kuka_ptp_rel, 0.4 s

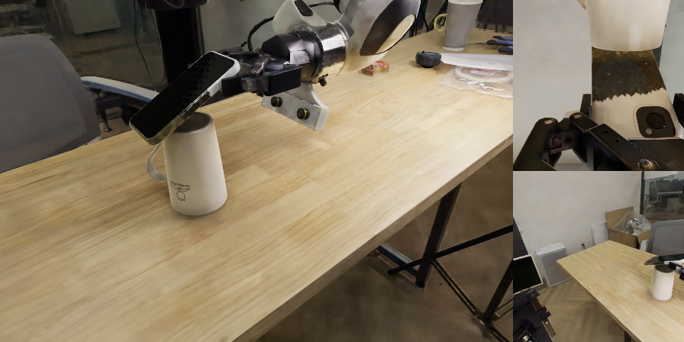R joints -46 71 19 -79 53 84 -144, 582 -51 177, 8 100 3, -100 8 0, 76. Camera 209 195 332, 63 -54 -56, -68 -74 -5

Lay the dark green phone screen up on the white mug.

PTP_REL {A1 0.46, A2 3.38, A3 -0.22, A4 3.30, A5 -0.63, A6 -0.18, A7 -0.20}
GRIP(35.1)
